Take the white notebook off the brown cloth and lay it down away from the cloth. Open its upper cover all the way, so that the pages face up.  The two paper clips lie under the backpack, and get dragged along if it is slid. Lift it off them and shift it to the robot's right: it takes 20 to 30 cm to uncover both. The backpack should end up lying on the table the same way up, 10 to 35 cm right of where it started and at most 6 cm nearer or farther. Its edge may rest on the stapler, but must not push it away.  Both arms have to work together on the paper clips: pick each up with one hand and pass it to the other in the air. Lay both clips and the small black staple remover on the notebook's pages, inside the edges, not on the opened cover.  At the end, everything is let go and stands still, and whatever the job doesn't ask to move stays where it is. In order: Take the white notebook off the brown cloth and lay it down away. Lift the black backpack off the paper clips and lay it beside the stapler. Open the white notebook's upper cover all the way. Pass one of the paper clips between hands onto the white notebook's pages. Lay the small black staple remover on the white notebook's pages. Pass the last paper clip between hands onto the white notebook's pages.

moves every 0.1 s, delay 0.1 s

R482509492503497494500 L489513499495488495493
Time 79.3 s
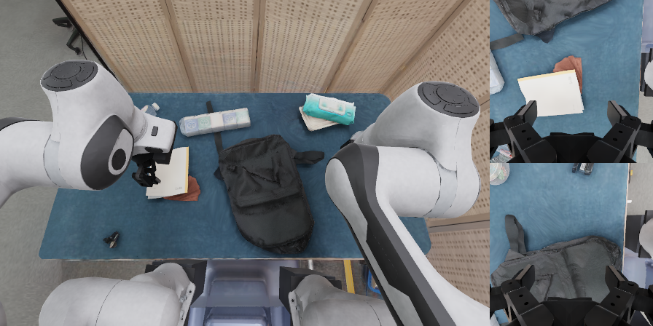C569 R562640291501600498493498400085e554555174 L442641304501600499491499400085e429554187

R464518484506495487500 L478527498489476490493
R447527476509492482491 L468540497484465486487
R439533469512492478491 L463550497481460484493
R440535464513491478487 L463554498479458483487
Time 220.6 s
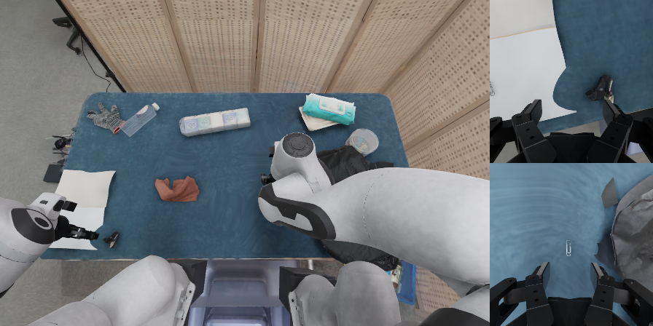C569 R529695304501600500600499498050e557549230 L367696263510599493597488478074e423547222

L528492491
L519493493
L512494494
L510495494
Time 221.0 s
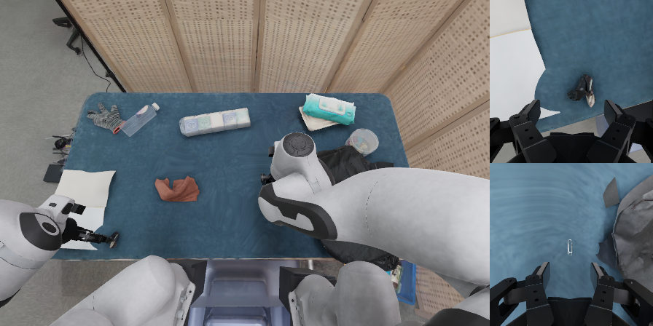C569 R529695304501600500600499498050e558549230 L373695262512599494596487475078e427547217

L509495494
L508495495
L506495497
L504496498
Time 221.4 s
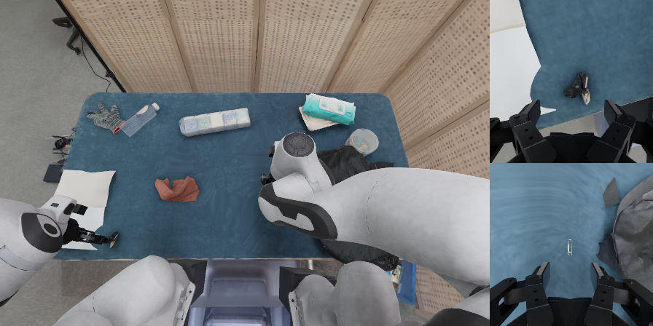C569 R529695304501600500600499498050e558549230 L375694260512599492596487476078e429547214

L501498499
hold
hold
L499502500
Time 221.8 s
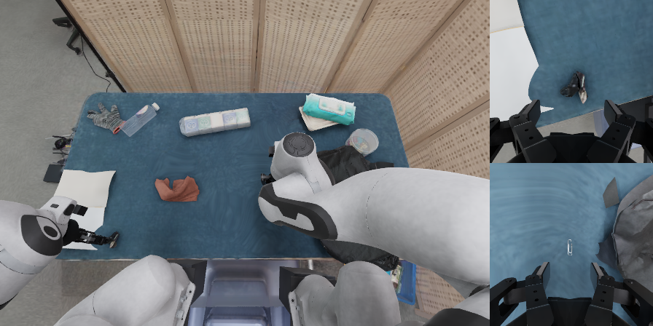C569 R529695304501600500600499498050e558549230 L375693260511599493596487476078e431547212

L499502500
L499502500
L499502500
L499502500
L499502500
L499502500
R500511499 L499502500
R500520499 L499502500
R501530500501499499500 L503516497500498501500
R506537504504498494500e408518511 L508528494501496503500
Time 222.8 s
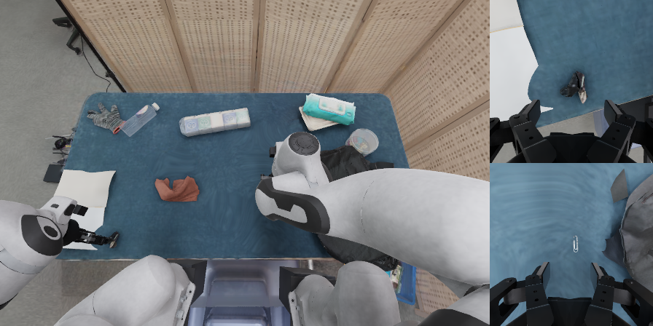C569 R527696302493600497600507497050e555549230 L376694260511599492596487476078e430547213

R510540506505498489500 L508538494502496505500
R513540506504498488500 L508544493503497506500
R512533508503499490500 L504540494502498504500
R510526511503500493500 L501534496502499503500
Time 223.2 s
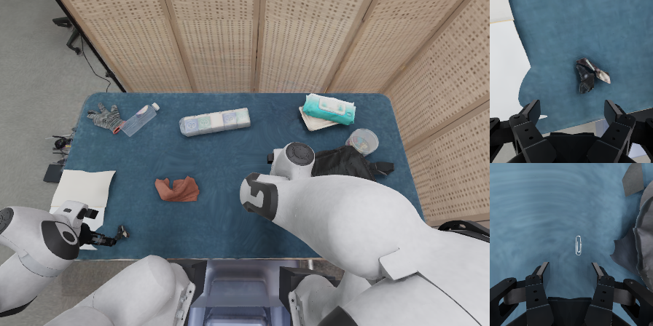C569 R527705301495600498600505499050e538552233 L378703259508600495597491478078e424547220

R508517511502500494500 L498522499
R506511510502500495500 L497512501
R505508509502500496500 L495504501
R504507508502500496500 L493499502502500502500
